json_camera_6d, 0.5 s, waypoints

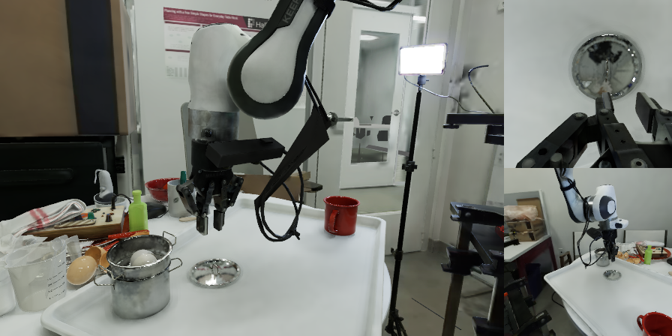R -78 109 570, -6 97 25, -75 12 -66, 30. Camera 323, 1 -98 -20
{"arm": {"position": [-0.078, 0.109, 0.570], "rotation": [0.663, 0.227, -0.713, -0.746, 0.120, -0.655], "gripper": 0.030}}

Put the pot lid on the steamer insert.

{"arm": {"position": [-0.072, 0.146, 0.584], "rotation": [0.667, 0.155, -0.729, -0.745, 0.117, -0.656], "gripper": 0.030}}
